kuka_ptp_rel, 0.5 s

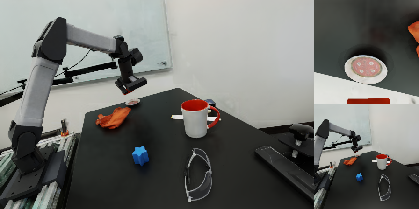R joints 30 126 105 -56 -17 109, 381 319 98, 4 36 -93, -97 -20 -12, 57. Camera 277 -488 335, 27 87 -41, 92 -36 -16

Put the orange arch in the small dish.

PTP_REL {A1 1.26, A2 10.74, A3 12.47, A4 -7.99, A5 3.68, A6 -0.61}
GRIP(16.0)
